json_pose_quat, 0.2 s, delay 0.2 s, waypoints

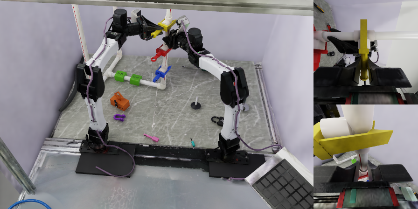R 449 18 361, 69 72 5, 73 -69 -3, 25. L 380 46 448, 40 -92 -4, -2 -5 100, 20. Camera -740 -45 1165, 67 7 -74, 9 -100 -1
{"right": {"position": [0.449, 0.018, 0.361], "rotation": [0.294, -0.637, -0.265, -0.661], "gripper": 0.025}, "left": {"position": [0.380, 0.046, 0.448], "rotation": [0.676, 0.708, 0.133, 0.155], "gripper": 0.020}}

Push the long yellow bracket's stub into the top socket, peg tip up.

{"right": {"rotation": [0.299, -0.635, -0.270, -0.659], "gripper": 0.000}, "left": {"position": [0.384, 0.044, 0.449], "rotation": [0.673, 0.709, 0.140, 0.160], "gripper": 0.000}}
